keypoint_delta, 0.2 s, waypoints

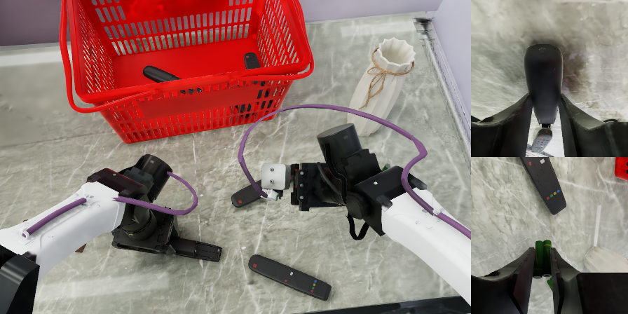R 148 765 324, -37 84 40, 0 -43 90, 19. L -134 848 231, 4 100 -1, 18 0 98, 32. Camera 870, 0 90 44, 100 0 0

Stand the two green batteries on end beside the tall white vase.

R530498531566522462547539453 L504501504486501470499501534
